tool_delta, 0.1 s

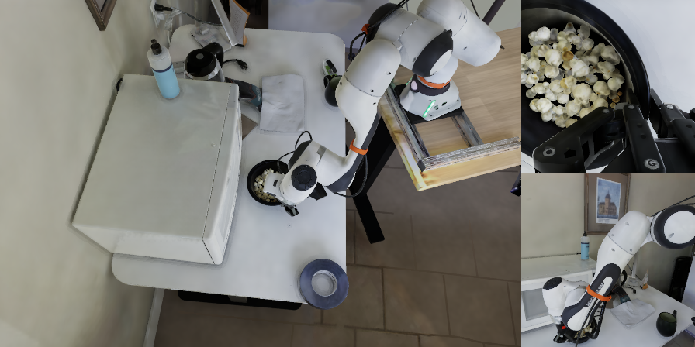R 76 1228 491, -10 98 20, 44 22 -87, 15. Camera 1275, 0 90 44, 100 0 0

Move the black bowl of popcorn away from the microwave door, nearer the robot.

R503499496499500500485
